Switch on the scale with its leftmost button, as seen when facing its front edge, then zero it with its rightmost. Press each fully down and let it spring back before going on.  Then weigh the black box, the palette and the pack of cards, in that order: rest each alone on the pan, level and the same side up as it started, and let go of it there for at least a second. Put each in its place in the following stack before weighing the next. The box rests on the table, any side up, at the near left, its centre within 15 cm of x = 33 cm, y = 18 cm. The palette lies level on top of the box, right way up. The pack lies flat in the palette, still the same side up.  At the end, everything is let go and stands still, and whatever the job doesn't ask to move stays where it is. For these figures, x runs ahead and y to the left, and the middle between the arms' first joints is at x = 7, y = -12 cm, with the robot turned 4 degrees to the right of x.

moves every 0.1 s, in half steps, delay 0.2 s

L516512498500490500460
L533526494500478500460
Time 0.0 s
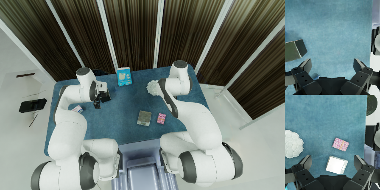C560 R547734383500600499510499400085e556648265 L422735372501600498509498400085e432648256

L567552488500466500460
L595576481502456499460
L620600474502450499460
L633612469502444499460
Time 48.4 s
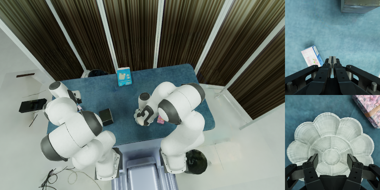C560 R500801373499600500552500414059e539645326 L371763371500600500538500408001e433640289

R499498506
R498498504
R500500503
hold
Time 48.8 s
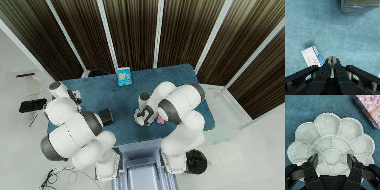C560 R500801373499600500551500414059e539645326 L371763371500600500538500408001e433640289

hold
hold
R500502500499500498460
R500504500499500498460
R500504500499500498460
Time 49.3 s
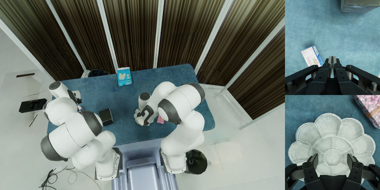C560 R500801374499600500551501414059e539645326 L371763371500600500538500408001e433640289

R499504498499500498460
R500504497499502498462
R500504497499502498462
R498482497500502500462
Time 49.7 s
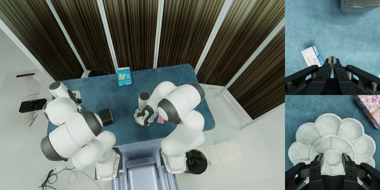C560 R500802374499600500552501415038e539645327 L371763371500600500538500408001e433640289

R498460497
R465428494
R434400491
R394382489
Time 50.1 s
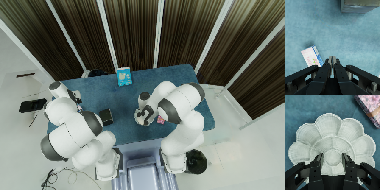C560 R499801374499600500550500414038e539645326 L371763371500600500538500408001e433640289

R368378482
R353386476
R347396471
R341416470
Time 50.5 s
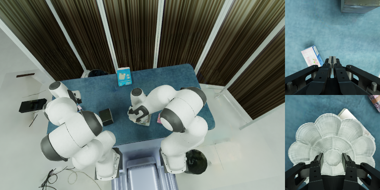C560 R485788375499600501552501414038e540643317 L371763371500600500538500408001e433640289

R338430472
R334454473
R328476475495500497490
R323496476493500498490
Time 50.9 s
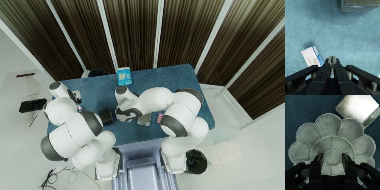C560 R461775373498600503551503414038e537643315 L371763371500600500538500408001e433640289

R319506477492500496490
R333518479493500498490
R349522479493500498490
R394532482495500497490
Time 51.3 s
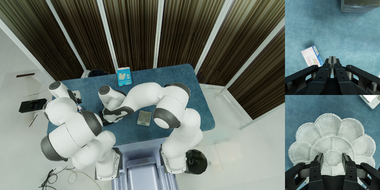C560 R437773371499600503551503414038e528648325 L371763371500600500538500408001e433640289

R433538486
R466530489
R484518490
R490498487
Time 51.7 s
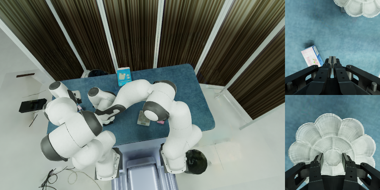C560 R422780370499600500551501414038e518656335 L371763371500600500538500408001e433640289

R500500500500500500490
R500500500
hold
hold
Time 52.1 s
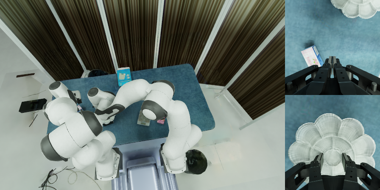C560 R421782371500600500550500414038e517658337 L371763371500600500538500408001e433640289

R499500496
R498500494
R498500494
R498500494500498500521 L500500500500500500540
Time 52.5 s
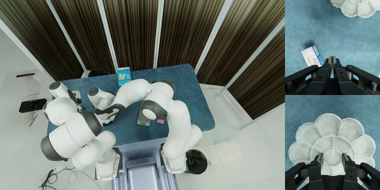C560 R422782372500600500550500413038e517658337 L371763371500600500538500408001e433640289

R498500494500498500521 L500500500500500500540
R498498494500498500521 L500500500500500500540
R498498494500498500515 L500500500500500500540
R496482495 L500500500500500500540
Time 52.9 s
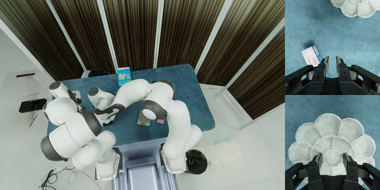C560 R422782372500600500550500413049e517658337 L371763371500600500538500408022e433640289

R495468497 L500500500500500500540
R495446497 L500500500500500500533
R499426496 L500500500500500500521
R527416505 L522502498500496500509
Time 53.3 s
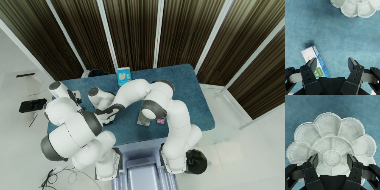C560 R421782372500600499550500413059e517658337 L371763371500600500538500408070e433640289

R557412511 L544504498500492500500
R598408524 L590508498500486500500
R631410534 L631510498501480502500
R657410537 L668510500503476500500
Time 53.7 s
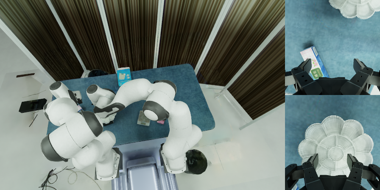C560 R422774374499600501551501414059e520655334 L373763370500600499539499408085e434640288

R668408538 L687510498504474499500
R670408534 L692510494506472501500
R667410531 L689510491506470501500
R666414529 L688512489504470499500
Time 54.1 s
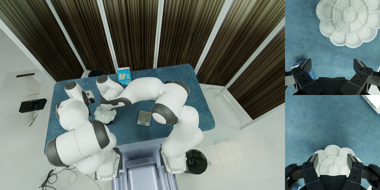C560 R440764384499600500551501414059e530648327 L396766370500600498548498412085e441641281

R666418529 L686512491504468499500
R666426532 L686512491503468498500
R663432532 L687514492502466499500
R663438532 L689518494500466497500e514508486
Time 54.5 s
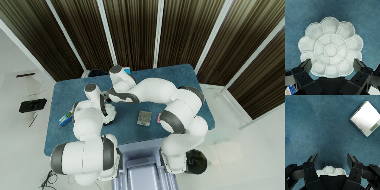C560 R462753394500600501551501414059e539642316 L423768369499600500559500419085e446644270

R659442530 L689522494500466497500e516502508
R652444528 L688528499501466494500
R645446526 L692534504501466494500
R625450519 L697546505498466491500
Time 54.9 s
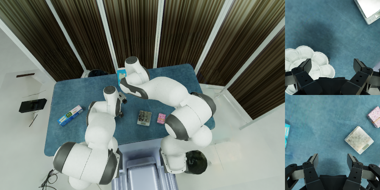C560 R486745404501600501551501414059e545640308 L449770367497600500570503429085e448646266

R607456513 L706556503496466488500
R578464502 L715564501493466485500
R558468495 L715566501490466485500
R532474485 L713564502489468483500
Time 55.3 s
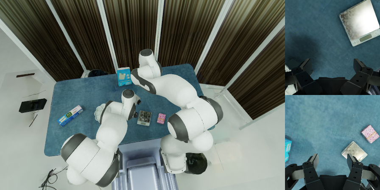C560 R506739411501600501550500413059e549640305 L473774367493600505580508441085e451646271

R515478480 L701542507488472479500
R505480478 L680536506487474474500e373510794
R503482478 L697530505485472468500e391538788
R503482478 L710544495482470471500e443568770
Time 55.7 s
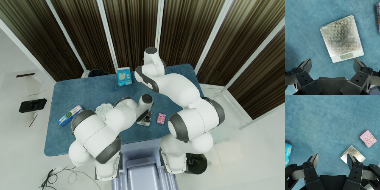C560 R511738413501600501550501413059e550640304 L494783366487599507586515450085e452644293

R501482482 L703560483481470479500e497586732
R499486486 L688568477482472486500e541592684
R500494490 L646556484485474494500
R501502494 L610538497490476497500
